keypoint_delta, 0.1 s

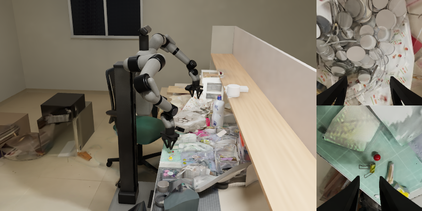R 66 813 1507, -1 100 -1, 69 0 -73, 25. L 293 708 2141, 1 100 1, -70 0 72, 57. Base. Camera 856, 0 34 94, 100 0 0

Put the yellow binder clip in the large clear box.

R501500500498500504504500497 L500500500497500503503500497 B500500500
